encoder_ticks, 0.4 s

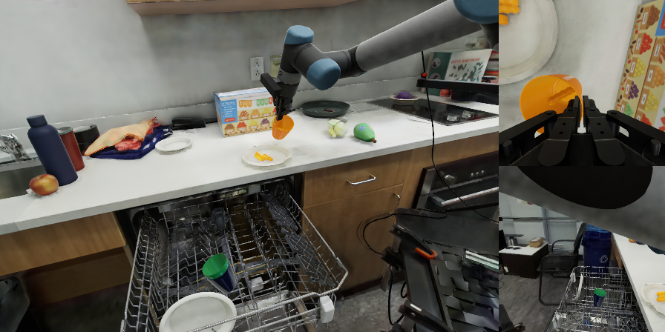R joints -217 -55 75 -138 -94 -87, 722 -394 119, 33 -33 -89, 68 -57 46, 4. Camera 444 457 366, 39 -80 -45, -91 -41 -7
-418,1425,2901,483,976,1054,4

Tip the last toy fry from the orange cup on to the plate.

-381,1423,3021,188,939,1075,0
